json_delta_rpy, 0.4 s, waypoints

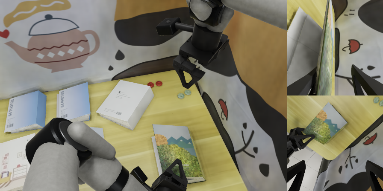R 404 -142 365, 0 3 -100, 67 -74 -3, 89. L 294 -83 97, 83 -51 -22, 1 -39 92, 45. Camera 31 66 791, 61 -13 -78, -21 -98 0

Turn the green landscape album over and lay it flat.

{"left": {"position": {"x": -1.2, "y": -0.2, "z": -6.6}, "rotation": {"roll": 2.4, "pitch": -1.5, "yaw": -0.6}, "grip": 0.00}}
